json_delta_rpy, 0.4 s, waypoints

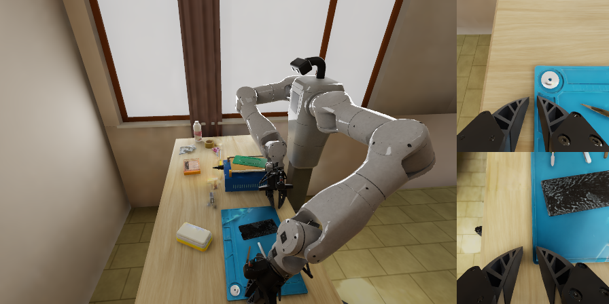R 163 237 14, -4 42 -91, 100 6 -1, 21. L 326 596 18, 45 4 -89, 6 -100 -1, 22. Camera 392 889 663, -3 -87 -49, -100 3 0

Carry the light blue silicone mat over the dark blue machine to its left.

{"right": {"position": {"x": 5.2, "y": 1.0, "z": 0.4}, "rotation": {"roll": 0.5, "pitch": -0.9, "yaw": -0.3}, "grip": 0.26}, "left": {"position": {"x": -1.3, "y": -3.3, "z": -1.3}, "rotation": {"roll": -0.4, "pitch": -0.1, "yaw": -0.2}, "grip": 0.27}}
